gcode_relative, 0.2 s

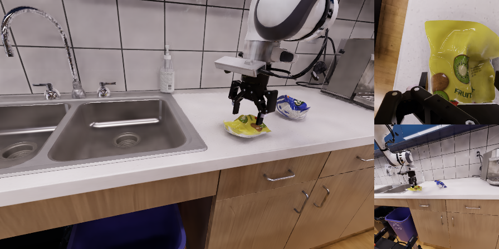R 595 138 244, -3 1 -100, 94 33 -2, 87. Camera 150 440 469, 86 -23 -45, -23 -97 5

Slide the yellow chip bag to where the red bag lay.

G91 G1 X0.5 Y0.3 Z-6.6 A0.0 B0.3 C0.1 S87.1
